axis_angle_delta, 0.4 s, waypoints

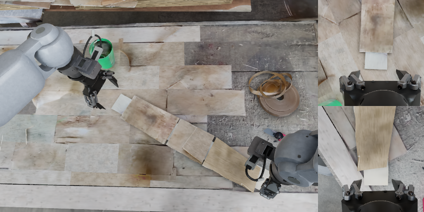R 221 -253 42, -5 -8 -100, 88 -48 0, 73. L 475 229 44, -8 -25 -97, -90 43 -4, 85. Camera 157 -2 857, 33 8 -94, 3 -100 -8

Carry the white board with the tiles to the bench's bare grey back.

right position: -0.2 0.1 0.0; rotation: -0.33 0.93 0.16 0.1; gripper: 7.3
left position: 0.0 -1.2 0.0; rotation: 0.79 0.06 -0.61 3.5; gripper: 8.4
